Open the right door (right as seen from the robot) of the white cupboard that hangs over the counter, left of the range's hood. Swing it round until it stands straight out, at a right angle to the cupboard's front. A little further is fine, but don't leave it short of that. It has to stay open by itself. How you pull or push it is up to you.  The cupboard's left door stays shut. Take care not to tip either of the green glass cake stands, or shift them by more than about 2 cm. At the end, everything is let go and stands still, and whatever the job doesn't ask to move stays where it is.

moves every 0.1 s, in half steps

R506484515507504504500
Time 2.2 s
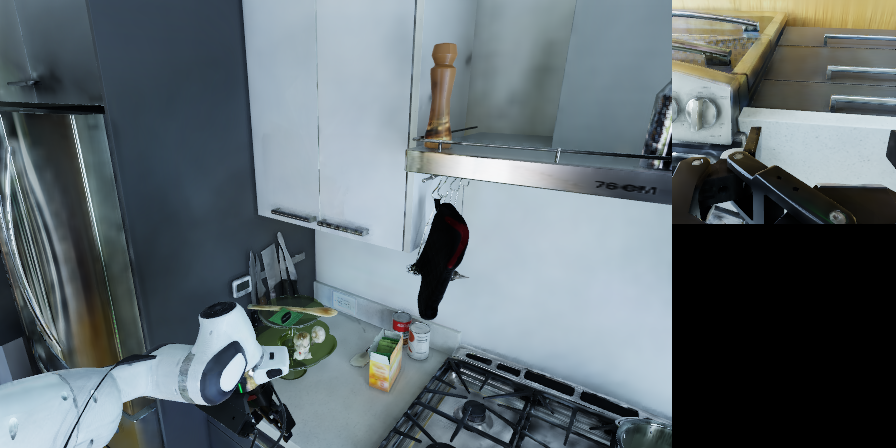C519 R466681420523597511422511562090e403596305

R513468530517506510500
R522440554530512516500
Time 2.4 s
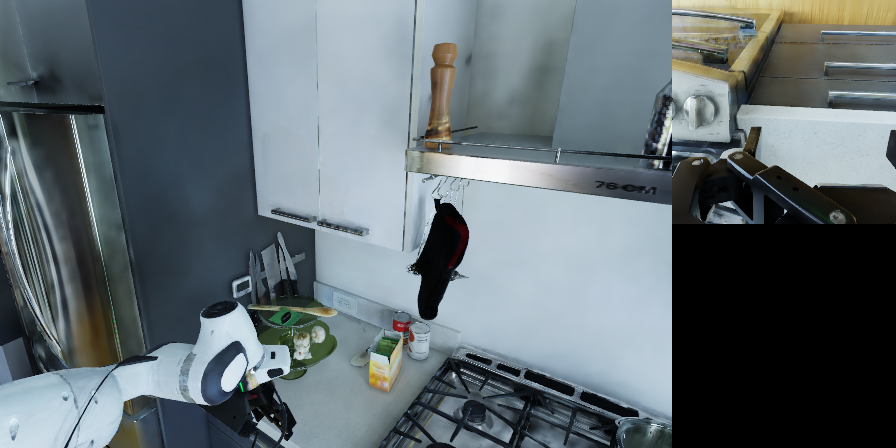C519 R467680421521597514423508564090e404596304

R531418570540516524500
R535404584547516526500
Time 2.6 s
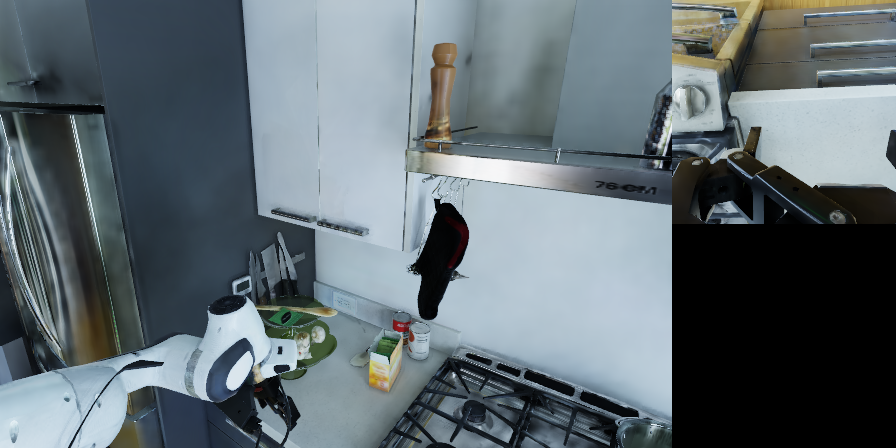C519 R469674426518596523427497568090e405596304

R536400589548514528500
R536402594548514528500
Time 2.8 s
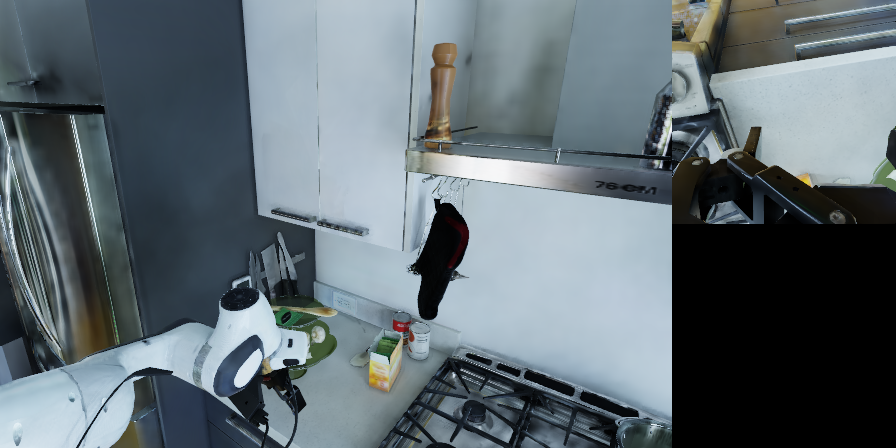C519 R472667431513593534431484570090e407596304

R534404594548514528500
R534404596548514528500
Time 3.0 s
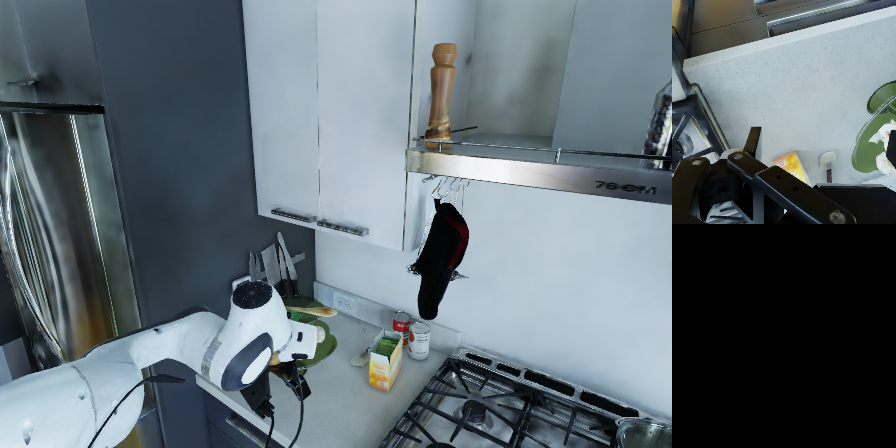C519 R474660437508589545436470571090e409595305

R536404596548514528500
R538402595549514525500
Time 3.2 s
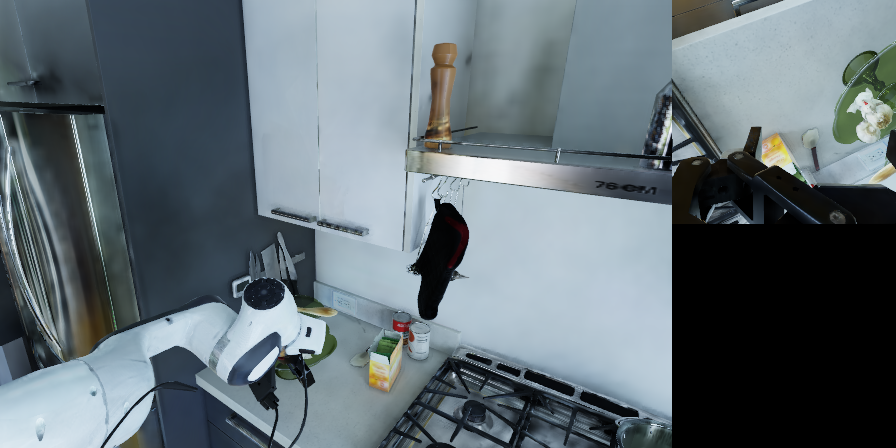C519 R477653443505583555442457569090e411595306

R541402596549514525500
R540402595549514525500
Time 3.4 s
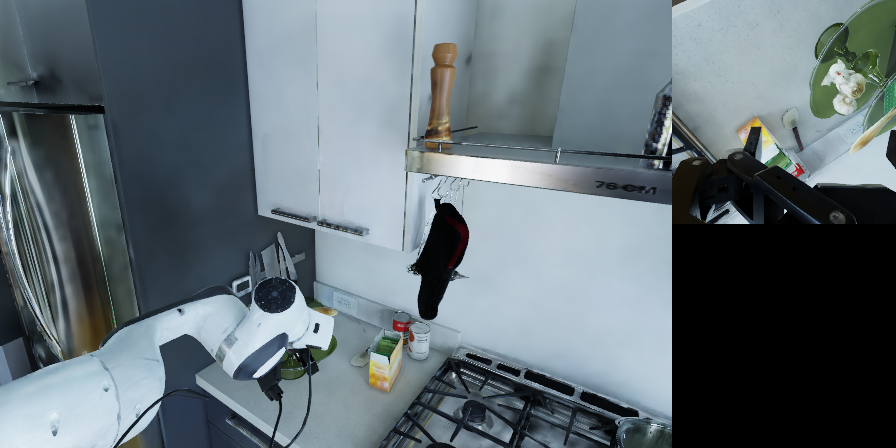C519 R479648448503578563446448567090e413594307

R540400595549514525500
R543400596549514525500
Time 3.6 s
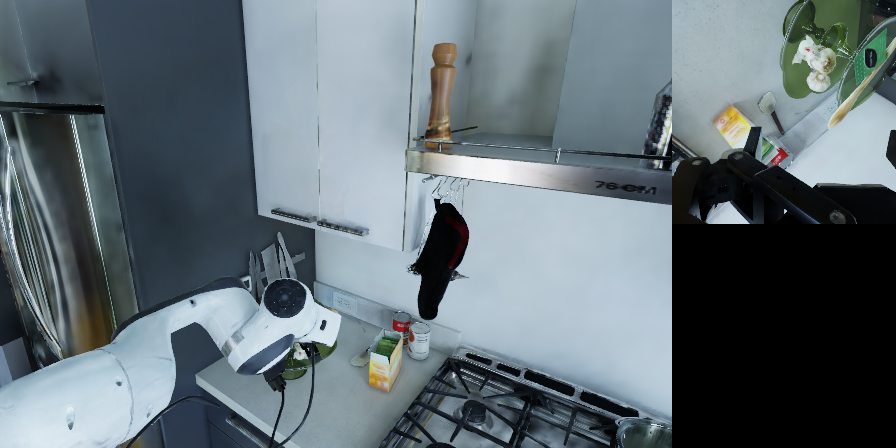C519 R482639455500567574455434560090e417594309

R543398596548516523500
R544398595548516523500
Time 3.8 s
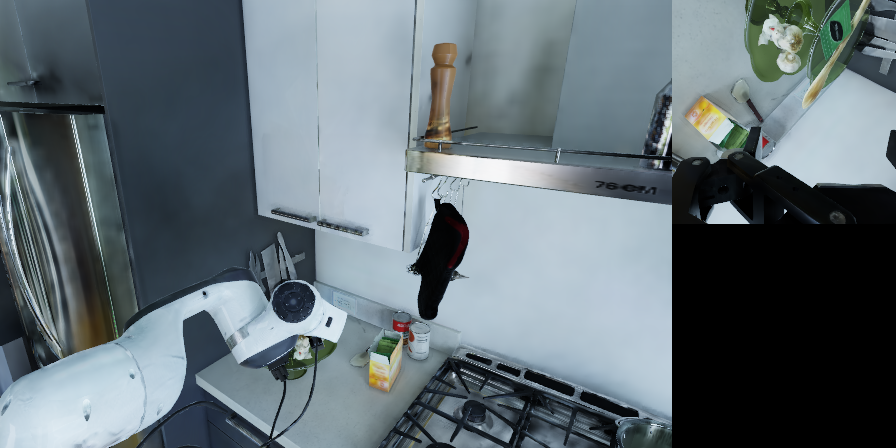C519 R484632461500558582463424553090e419593312

R544398595548516523500
R546398595548516523500
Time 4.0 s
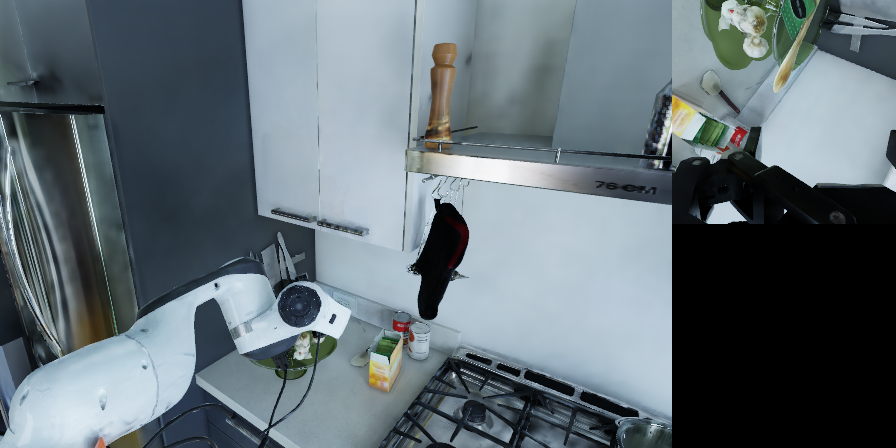C519 R486625467500547588470416545090e422593314

R549398596548516523500
R549398596548518521500
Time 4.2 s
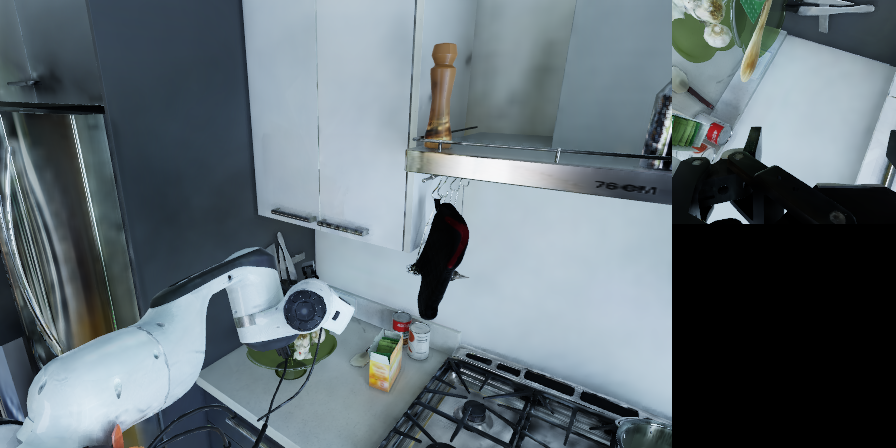C519 R489618473501536593478409535090e424593318

R551396598548518521500
R551396598548520521500
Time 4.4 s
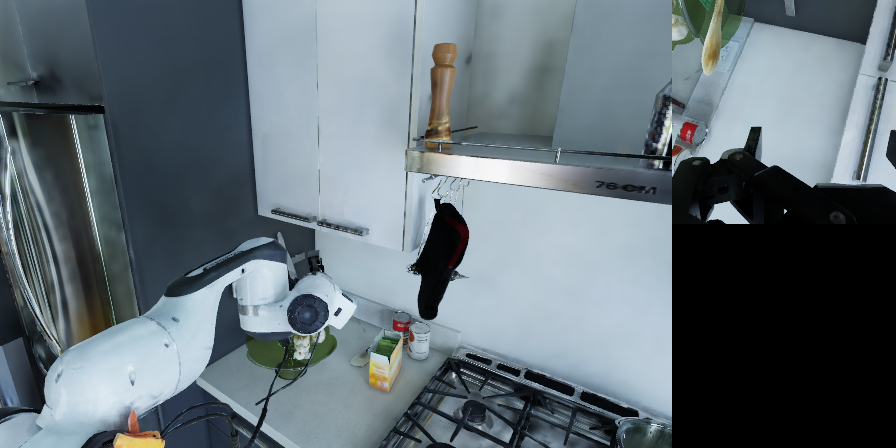C519 R491611479503525597486404525090e426593323

R551394598548520521500
R552402591543520519500
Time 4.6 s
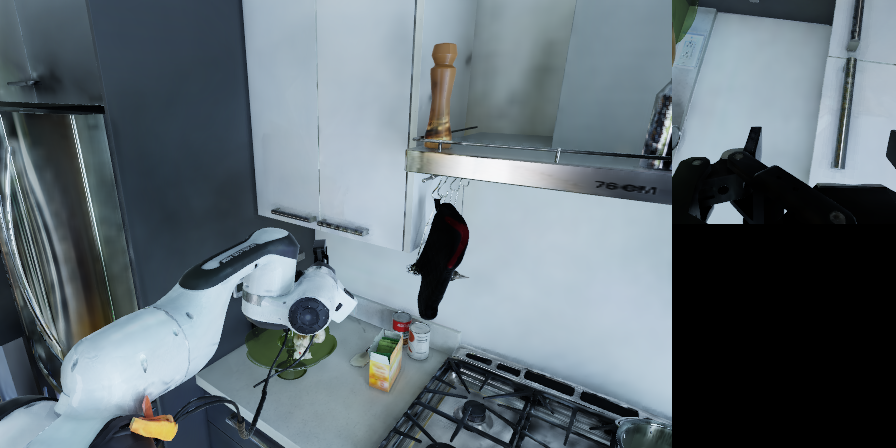C519 R494604485506513599494401514090e428594328

R547410584540518515500
R539436562528514509500
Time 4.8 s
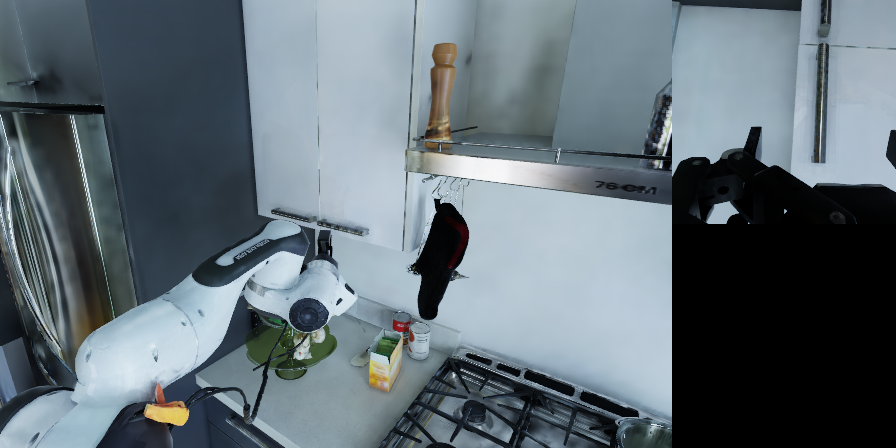C519 R496599490509505599499400505090e429595333

R529460542516510504500
R521476523506506500500
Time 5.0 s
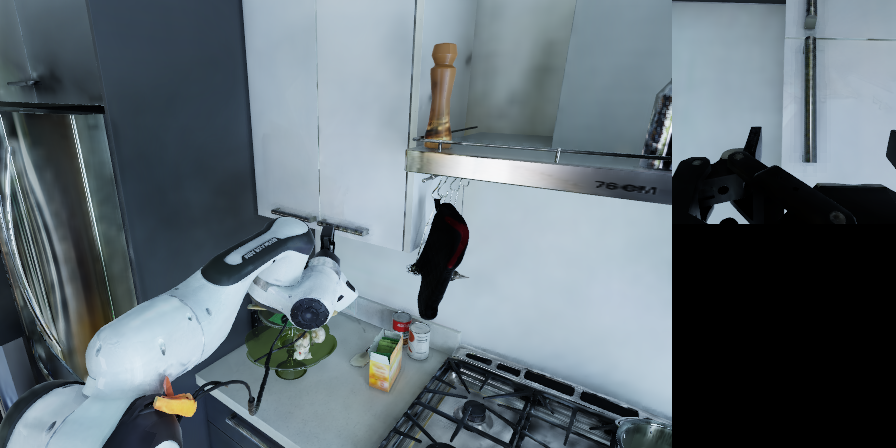C519 R498597492510501599500400501090e430596336

R514482513504504499500
R512484507
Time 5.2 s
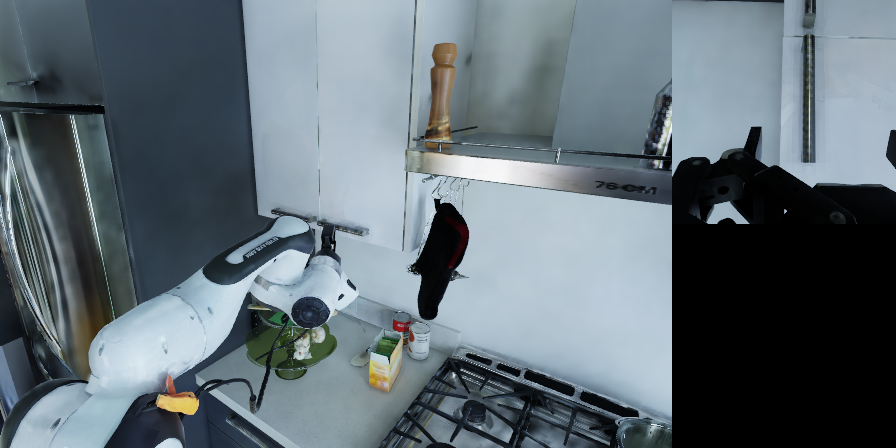C519 R498596493511501599500400501090e431596337

R510486505
R508488506
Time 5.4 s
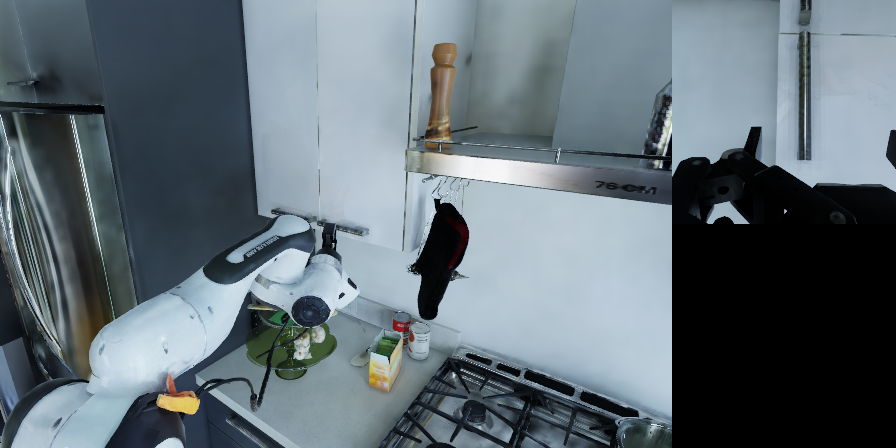C519 R499595493511500599500400500090e431596337

R506494505
R504498505
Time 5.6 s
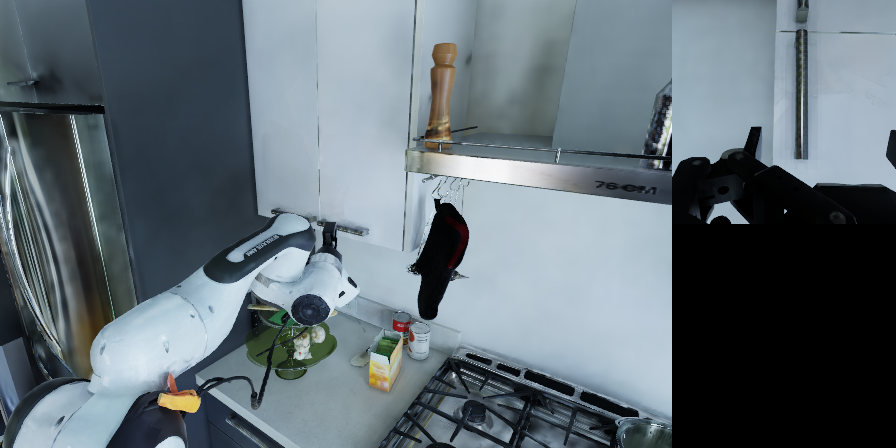C519 R499594494512500599500400500090e431596338

R501502502
hold
